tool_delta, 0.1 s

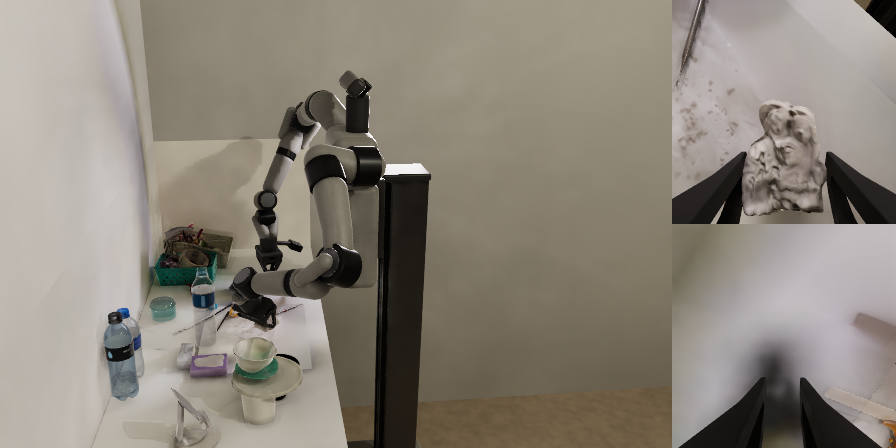R -215 879 1926, -1 100 -1, 37 -1 -93, 21. L -191 861 1585, 34 82 46, 80 1 -61, 49. Base. Camera 935, 0 34 94, 100 0 0

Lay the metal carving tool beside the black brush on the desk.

R492556500500500486501 L454493467511499484458
